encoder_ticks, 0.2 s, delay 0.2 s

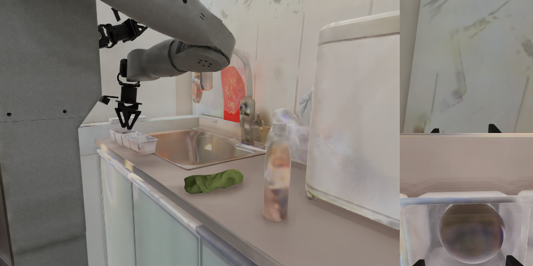R joints -65 -3 98 98 19 -5 84, 291 238 840, -13 -1 -99, -6 100 0, 48. L joints -21 23 15 -150 35 18 -27, 417 347 1220, 93 21 30, 17 -97 16, 30. Camera -10 -785 1002, 51 84 -18, 85 -52 0
1304,2010,3162,3164,2260,1991,3007,48,1803,2309,2224,336,2451,2256,1744,30

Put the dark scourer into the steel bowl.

1359,2007,3169,3142,2312,2011,2993,47,1803,2309,2224,336,2451,2256,1744,30
